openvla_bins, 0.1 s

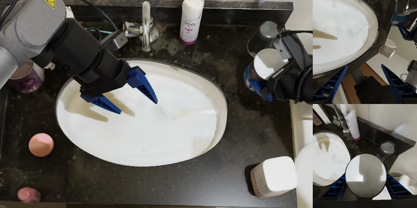R 248 -73 977, -43 -23 87, 78 -59 23, 79. L -47 2 915, 60 55 58, 77 -22 -60, 100. Camera 984, 0 -31 -95

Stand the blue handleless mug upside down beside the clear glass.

128 129 128 127 131 128 152 121 126 128 136 126 140 254
